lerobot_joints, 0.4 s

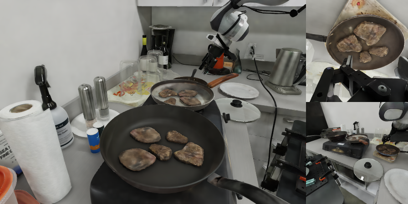R joints -23 39 -7 -93 44 135 -99, 670 -287 149, 36 28 -89, -63 78 0, 87. Camera 257 649 481, 56 -68 -48, -77 -64 1
{"j1.pos": -23.4, "j2.pos": 39.0, "j3.pos": -6.8, "j4.pos": -93.0, "j5.pos": 44.0, "j6.pos": 135.4, "j7.pos": -98.6, "grip.pos": 100}

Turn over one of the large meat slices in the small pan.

{"j1.pos": -28.9, "j2.pos": 44.9, "j3.pos": 2.1, "j4.pos": -95.4, "j5.pos": 62.6, "j6.pos": 149.2, "j7.pos": -107.1, "grip.pos": 100}
